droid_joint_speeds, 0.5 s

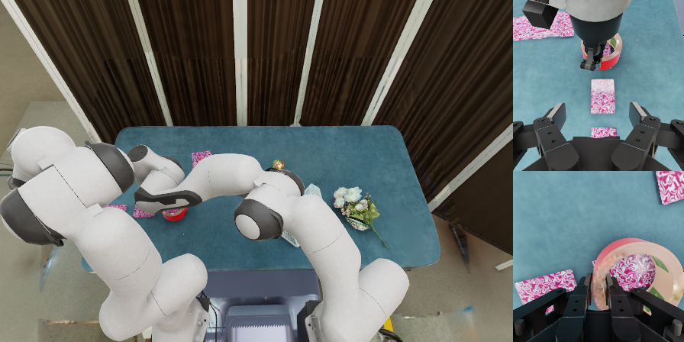R joints 43 58 22 -70 -23 124 34, 401 386 45, 1 -1 -100, -19 -98 1, 14. L joints 35 14 11 -121 -27 109 103, 389 528 172, 4 -54 -84, -100 -7 -1, 72. Camera -152 26 1131, 55 0 -83, 3 -100 3

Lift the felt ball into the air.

[0.00, 0.00, 0.01, 0.00, -0.01, 0.00, 0.00, 0.47, 0.00, 0.00, 0.00, 0.00, 0.00, 0.00, 0.00, 0.15]
